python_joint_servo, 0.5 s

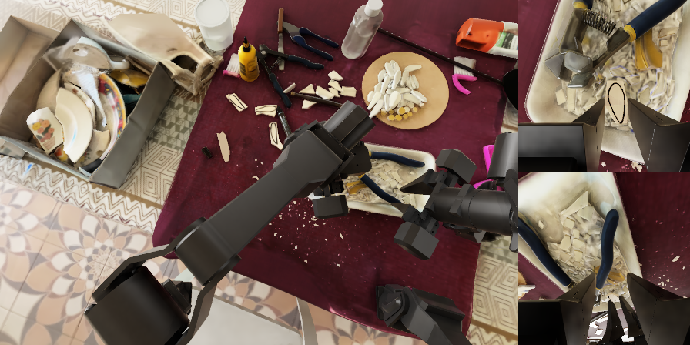R joints -16 70 46 -59 -19 108, 212 -230 85, 20 28 -94, -85 53 -2, 31. L joints -46 112 77 -37 13 34, 270 -104 33, 5 -37 -93, -99 -14 0, 20. Camera 167 30 587, 19 4 -98, 1 -100 -4
right.servo_j([-0.272, 1.219, 0.800, -1.035, -0.333, 1.877])
right.gripper.move(0.031)
left.servo_j([-0.801, 1.963, 1.345, -0.642, 0.222, 0.592])
left.gripper.move(0.020)

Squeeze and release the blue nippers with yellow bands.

right.gripper.move(0.032)
left.servo_j([-0.801, 1.966, 1.344, -0.639, 0.223, 0.592])
left.gripper.move(0.032)
